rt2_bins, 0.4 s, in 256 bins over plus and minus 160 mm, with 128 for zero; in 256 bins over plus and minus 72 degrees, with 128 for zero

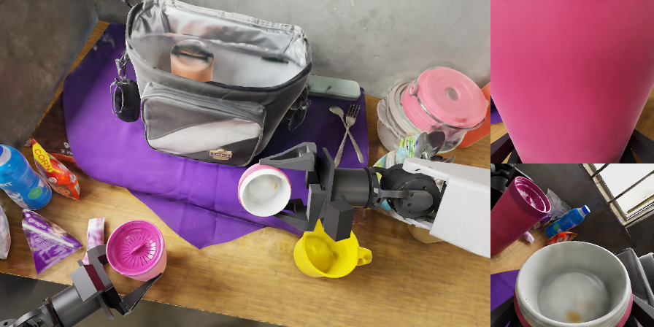R 457 -81 225, 21 96 -19, 66 0 75, 75. L 406 117 53, 44 -89 -12, -90 -44 -1, 71. Camera 302 52 643, 41 -23 -88, -18 -97 16

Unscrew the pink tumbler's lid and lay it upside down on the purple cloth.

0 129 128 129 136 169 122 161 128 128 128 128 128 128 168
